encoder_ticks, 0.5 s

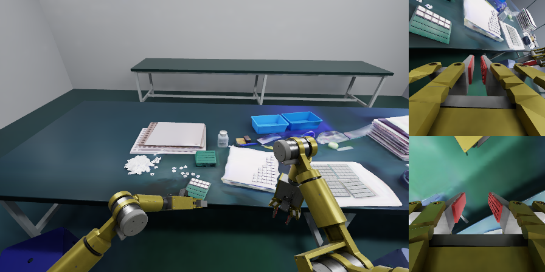R joints -54 113 -98 77 -16 -116 48, 517 -302 121, 1 0 -100, 57 82 0, 43. L joints -103 -98 135 -97 -10 61 -36, 557 10 150, 47 -62 -63, -33 -78 53, 12. Torso joints 293. Base. Camera 55 2 809, 83 0 -55, 0 -100 0
1430,3338,936,2923,1870,733,2598,43,873,935,3583,943,1937,2744,1638,12,293,0,0,2048

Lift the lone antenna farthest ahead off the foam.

1430,3338,936,2923,1870,734,2598,44,873,935,3583,943,1937,2744,1638,15,293,18,-17,2059
